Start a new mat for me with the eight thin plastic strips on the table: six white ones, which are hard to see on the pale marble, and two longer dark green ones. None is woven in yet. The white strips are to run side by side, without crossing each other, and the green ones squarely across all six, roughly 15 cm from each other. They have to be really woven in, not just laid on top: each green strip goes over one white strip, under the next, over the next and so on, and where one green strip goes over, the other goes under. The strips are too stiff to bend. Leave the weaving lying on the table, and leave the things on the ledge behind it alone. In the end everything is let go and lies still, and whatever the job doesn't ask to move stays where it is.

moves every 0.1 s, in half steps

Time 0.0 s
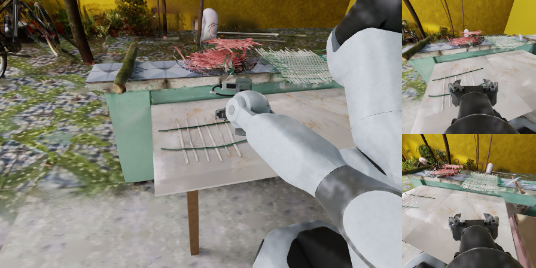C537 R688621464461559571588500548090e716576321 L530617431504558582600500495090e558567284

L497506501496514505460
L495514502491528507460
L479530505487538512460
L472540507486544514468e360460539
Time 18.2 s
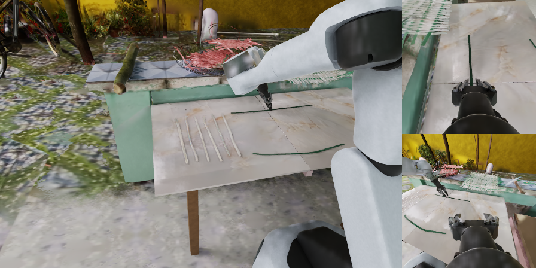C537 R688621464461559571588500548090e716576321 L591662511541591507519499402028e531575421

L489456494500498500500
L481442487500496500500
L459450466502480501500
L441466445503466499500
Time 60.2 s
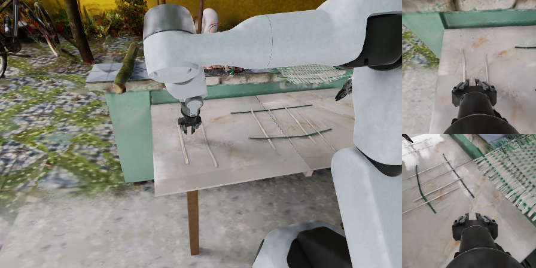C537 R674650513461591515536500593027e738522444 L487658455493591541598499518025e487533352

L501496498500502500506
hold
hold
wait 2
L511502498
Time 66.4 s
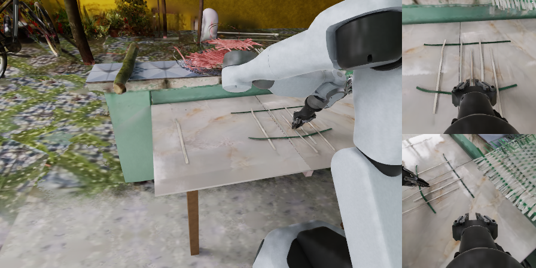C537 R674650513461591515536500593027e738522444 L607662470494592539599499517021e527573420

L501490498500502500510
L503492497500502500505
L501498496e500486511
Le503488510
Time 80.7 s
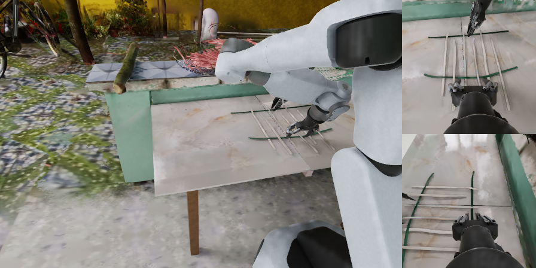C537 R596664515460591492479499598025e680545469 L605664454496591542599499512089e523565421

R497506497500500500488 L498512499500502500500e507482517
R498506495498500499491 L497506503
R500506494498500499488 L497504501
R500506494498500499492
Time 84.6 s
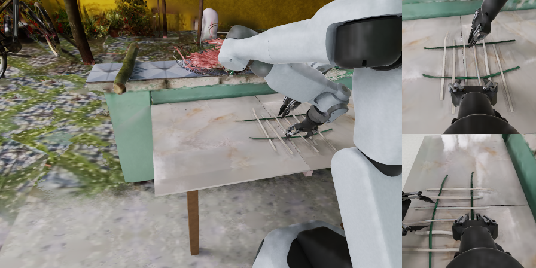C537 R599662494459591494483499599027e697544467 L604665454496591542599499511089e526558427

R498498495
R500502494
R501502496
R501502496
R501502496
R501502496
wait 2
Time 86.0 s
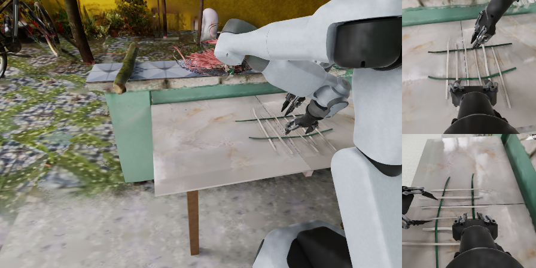C537 R604655494460591494485500599047e703539465 L601656454497590544600499508089e521551425

R583432507501510503540 L432408482511514500500
R606444502501510503533 L405422470511518500500e391412414
R621456501500512500521 L405440468510518502500
R614456501500512500510 L419452471510516502500
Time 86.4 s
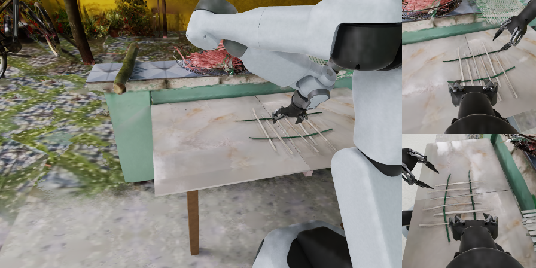C537 R626644495459591497494500600088e723530457 L585641450503586552600499495089e503536410

R597464501500512500500 L444470478506512500500
R580472501500510500500 L461480484504508499500e456480422
R551480499500506500500 L484488492e478496456
R533486502500506500500 L494498494
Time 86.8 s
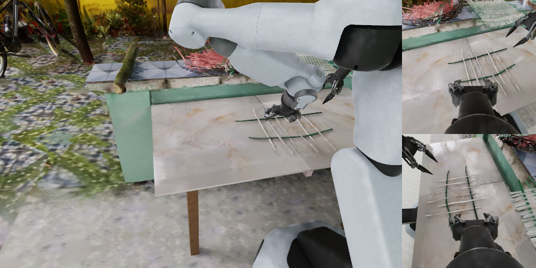C537 R641639495459591500501500600089e734527448 L578638448506584554600499490089e495531397

R513492500
R506498500
hold
hold
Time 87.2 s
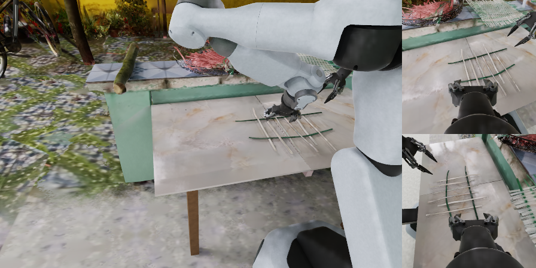C537 R642639495459591500502500600089e736526447 L578638448506584554600499490089e495531397

hold
hold
hold
hold
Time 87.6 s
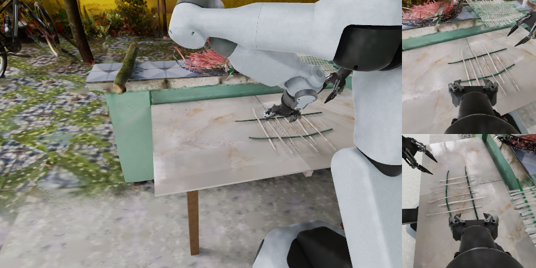C537 R642638495459591500502500600089e736526447 L578637448506584554599499490089e495531397

hold
hold
hold
hold
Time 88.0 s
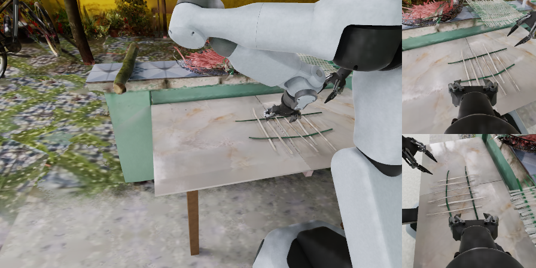C537 R642638495459591500502500600089e736526447 L578638448506584554599499490089e495531397

hold
hold
hold
hold
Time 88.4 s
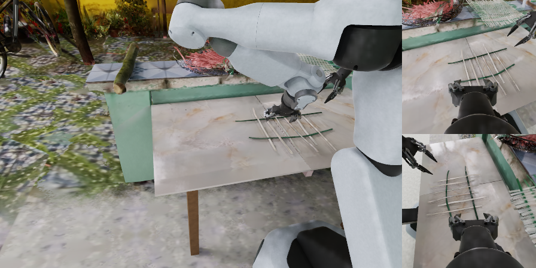C537 R642638495459591500502500600089e736526447 L578638448506584554599499490089e495531397

done
